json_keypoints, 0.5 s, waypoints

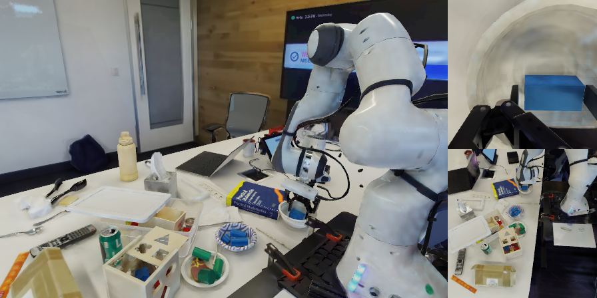R 369 -310 35, 7 1 -100, 99 15 7, 72. Camera -100 555 651, 69 -64 -34, -67 -74 3
{"arm": {"points": [360.4, -311.2, 154.9, 323.8, -316.9, 31.9, 414.4, -303.1, 38.6]}}

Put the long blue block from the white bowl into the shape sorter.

{"arm": {"points": [360.4, -310.4, 155.2, 343.4, -313.0, 33.6, 394.9, -305.2, 37.5]}}
